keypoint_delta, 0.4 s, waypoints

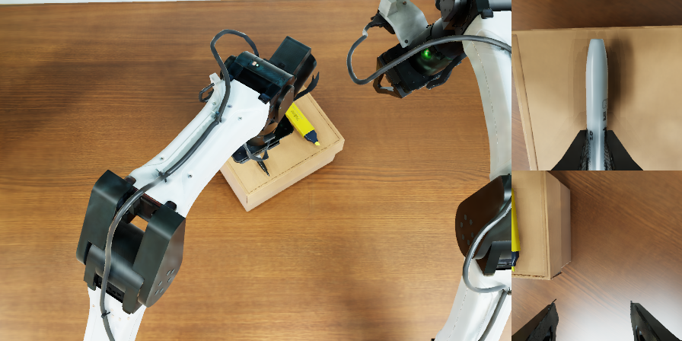R 219 708 421, -28 95 14, 83 17 53, 46. L -1 797 351, -9 99 14, 85 0 52, 10. Camera 916, 1 93 36, 100 -1 0

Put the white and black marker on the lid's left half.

R500500500496499498503501503 L500497500533500522469500482
